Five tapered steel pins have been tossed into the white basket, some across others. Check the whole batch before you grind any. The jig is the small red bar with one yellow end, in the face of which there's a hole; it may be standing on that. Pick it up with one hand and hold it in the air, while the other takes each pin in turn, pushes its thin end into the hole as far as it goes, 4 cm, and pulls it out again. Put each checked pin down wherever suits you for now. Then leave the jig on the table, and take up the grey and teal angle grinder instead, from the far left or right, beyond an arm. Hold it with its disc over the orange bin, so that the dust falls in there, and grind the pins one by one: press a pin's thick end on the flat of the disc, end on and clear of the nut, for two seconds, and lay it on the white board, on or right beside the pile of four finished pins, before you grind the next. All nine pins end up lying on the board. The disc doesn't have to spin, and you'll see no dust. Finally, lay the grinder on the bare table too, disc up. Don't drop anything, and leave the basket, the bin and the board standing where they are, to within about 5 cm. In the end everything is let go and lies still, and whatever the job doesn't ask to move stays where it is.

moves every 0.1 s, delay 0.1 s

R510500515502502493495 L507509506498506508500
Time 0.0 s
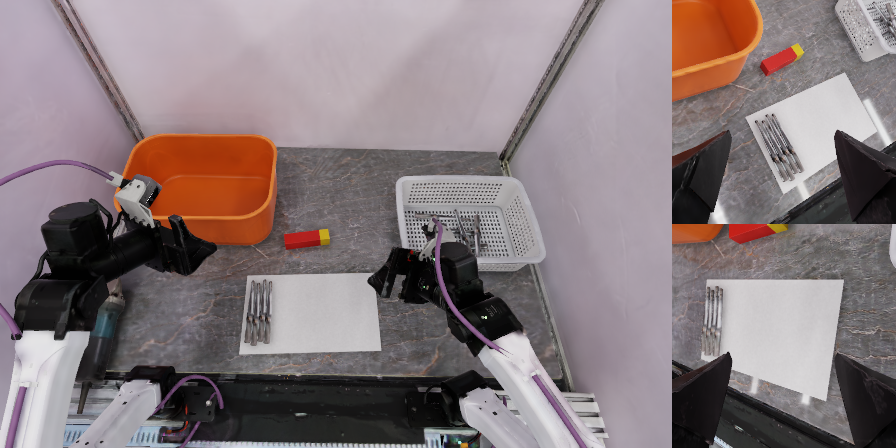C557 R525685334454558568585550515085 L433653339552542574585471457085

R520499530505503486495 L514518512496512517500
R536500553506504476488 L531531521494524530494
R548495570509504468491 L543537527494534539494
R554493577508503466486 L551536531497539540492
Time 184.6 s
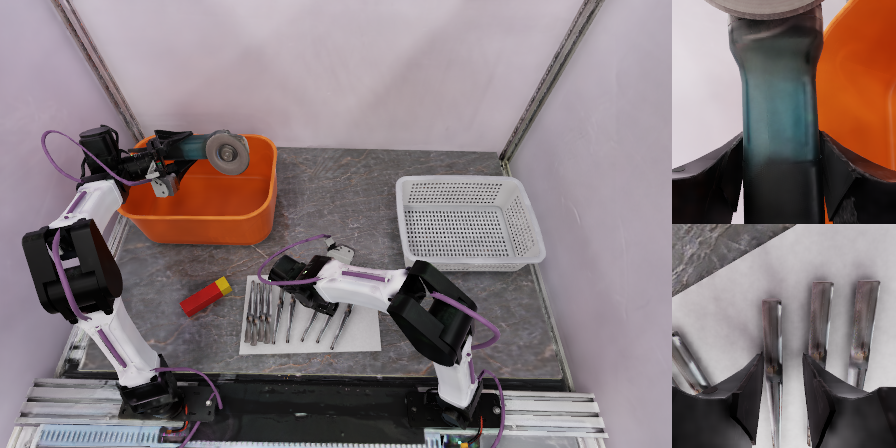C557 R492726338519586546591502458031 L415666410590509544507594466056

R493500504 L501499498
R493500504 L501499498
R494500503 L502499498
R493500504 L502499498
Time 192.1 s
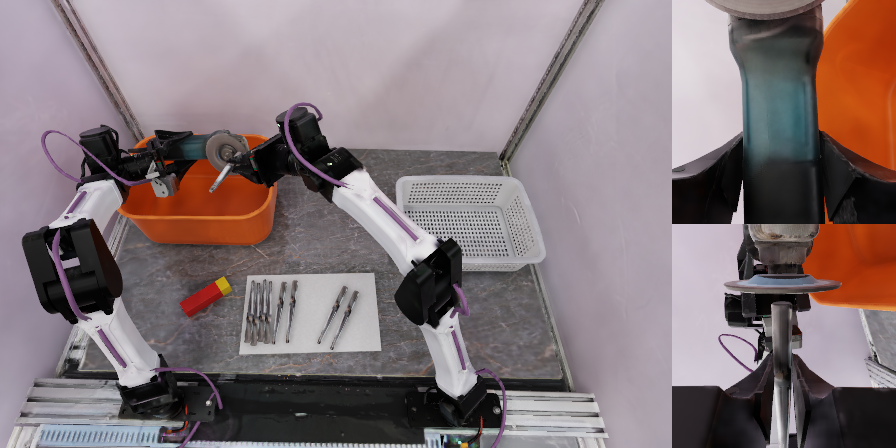C557 R444649382424542549524589461014 L415666410590509544507594466056

R501503499 L502499498
R501504499 L502499498
R500503499 L501499498
R500502499 L501499498
L501499498
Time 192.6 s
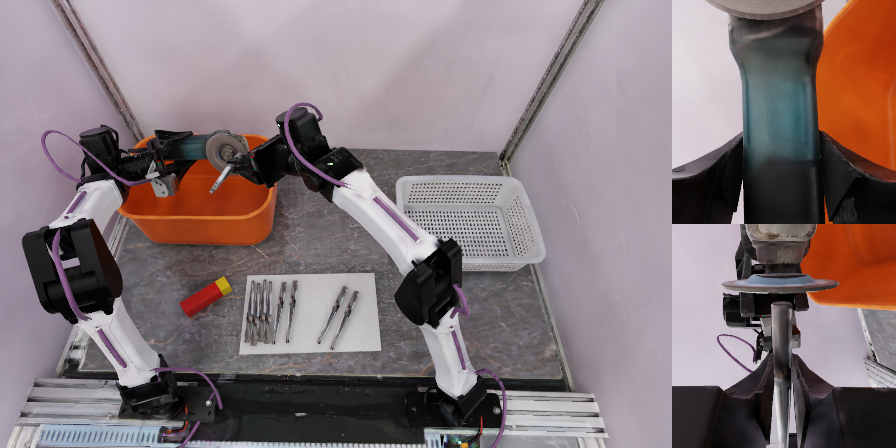C557 R445650382424543549525589461014 L415666410590509544507594466056

L501499498
L501499498
L502499498
R500503506500501500490 L501499498
R501505512500502500490 L501499498
R501506516 L502499498
R501509519500503500490 L502499498
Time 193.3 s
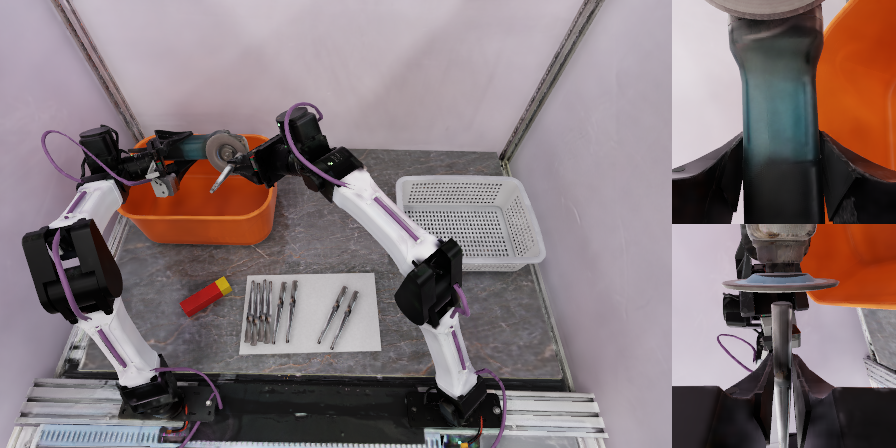C557 R445649382424542549524589461014 L415666410590509544507594466056

R500515518 L502499498
R497525515497502498490 L502499498
R495528512497501497490 L502499498
R494528511497501497490 L502499498
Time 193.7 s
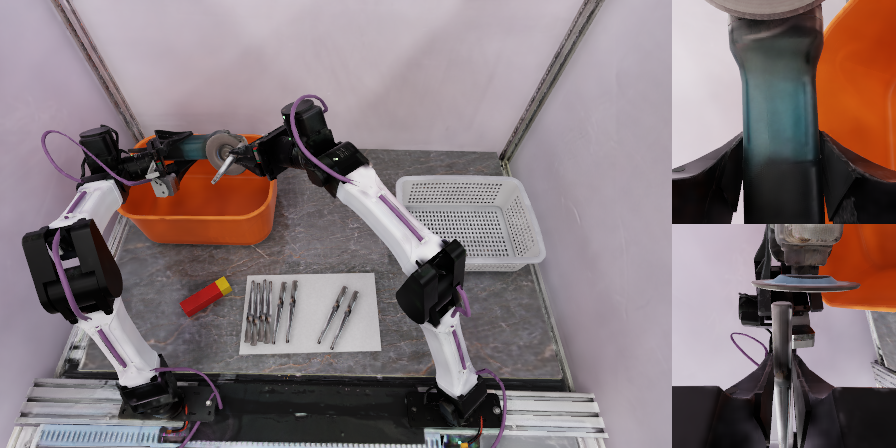C557 R447645383424539552522590463014 L415666410590509544507594466056

R494528511497501497490 L501499498
R494528511497501497490 L502499498
R494526511497501498490 L502499498
R496519508 L501499498
R499510506 L502499497
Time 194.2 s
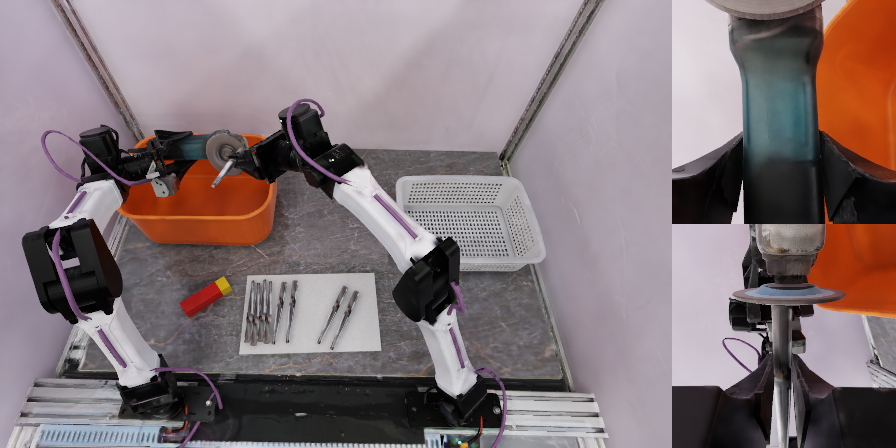C557 R445649384424542550523589461014 L414667410589509544507594466056

R500507505 L502499497
R500507505 L502499497
R500507505 L502499497
R501507504 L503498497
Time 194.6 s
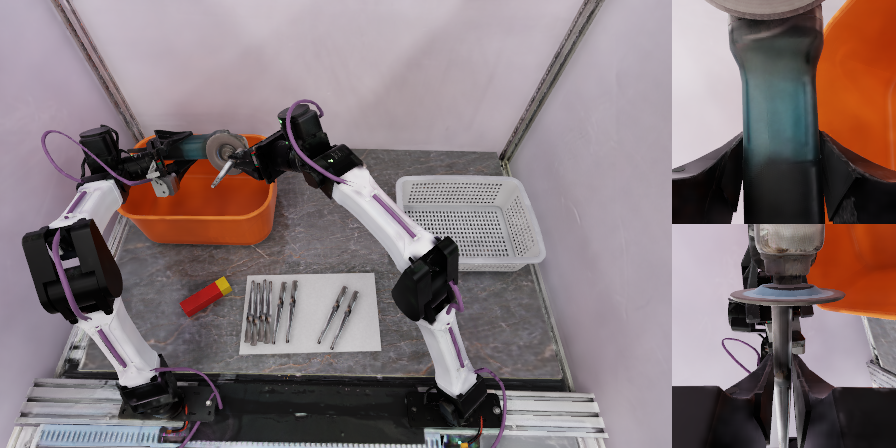C557 R445650385424541550523589461014 L414667410589509545507594466056

R501506504 L503498496
R502506503 L503498496501503499490
R502505502 L504498495501503498490
R502505502 L504498495501503498490
